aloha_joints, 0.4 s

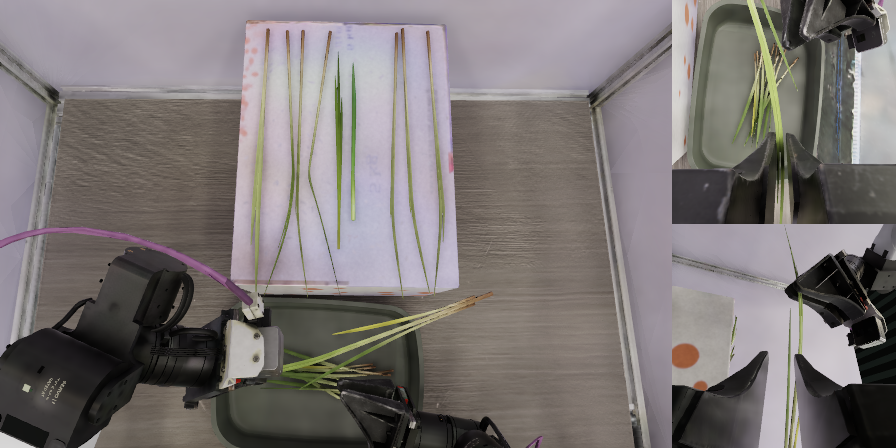R joints 41 67 12 65 -37 -107, 199 -28 247, 19 97 14, -40 -5 91, 21. L joints -23 96 108 -87 51 48, 235 77 294, -16 -78 -61, -95 -4 31, 6. Camera 298 -5 851, 21 -2 -98, -1 -100 2
[-0.407, 1.675, 1.893, -1.519, 0.894, 0.844, 0.06, 0.714, 1.174, 0.211, 1.139, -0.639, -1.864, 0.24]

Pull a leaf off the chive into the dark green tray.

[-0.407, 1.675, 1.893, -1.519, 0.894, 0.844, 0.03, 0.664, 1.246, 0.361, 1.058, -0.705, -1.860, 0.60]
